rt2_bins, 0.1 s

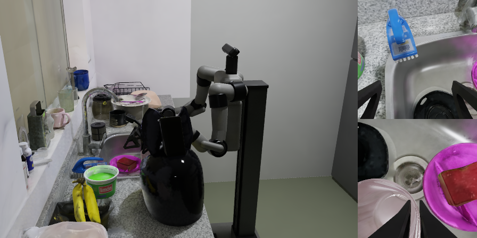R 500 -38 -26, 51 38 -78, 58 -82 -2, 10. L 566 221 144, 78 -12 -61, -17 -99 -1, 85. Base. Camera 478 1762 821, -9 -93 -34, -100 10 0

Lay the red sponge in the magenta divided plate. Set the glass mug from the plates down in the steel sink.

0 131 131 122 130 127 128 255 128 140 133 129 125 133 14 128 128 128
